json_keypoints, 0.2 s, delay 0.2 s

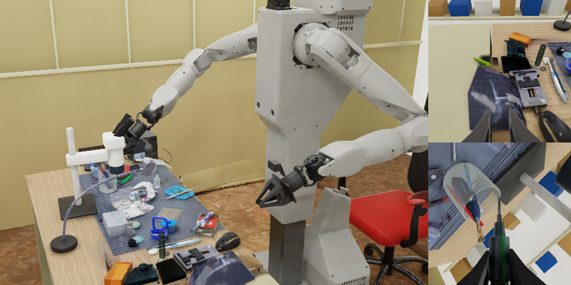R 682 -258 163, 74 19 -64, 35 71 61, 18. L 400 479 215, 91 0 -42, -1 -100 0, 18. Camera 1053 1680 908, -36 -87 -34, -92 38 0
{"right": {"points": [593.0, -280.4, 239.6, 675.5, -271.2, 150.9, 688.9, -244.0, 174.4]}, "left": {"points": [291.3, 479.0, 264.9, 400.2, 459.6, 214.7, 400.4, 497.6, 214.9]}}

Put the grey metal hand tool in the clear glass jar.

{"right": {"points": [610.9, -271.0, 245.0, 701.8, -261.6, 166.1, 705.7, -238.6, 177.7]}, "left": {"points": [291.3, 479.1, 264.9, 400.2, 459.9, 214.7, 400.4, 497.3, 214.9]}}
